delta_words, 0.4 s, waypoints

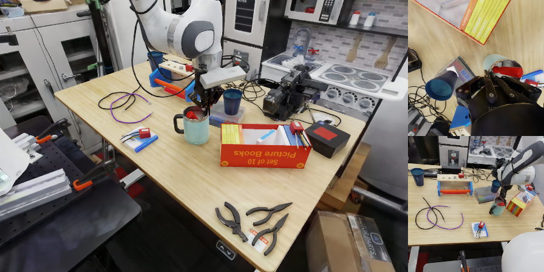R 5 432 670, 0 100 0, -88 0 -48, 6. Camera 533, -1 63 78, 100 1 0

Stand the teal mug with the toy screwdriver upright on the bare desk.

R right 1 tipaway 0 open 24
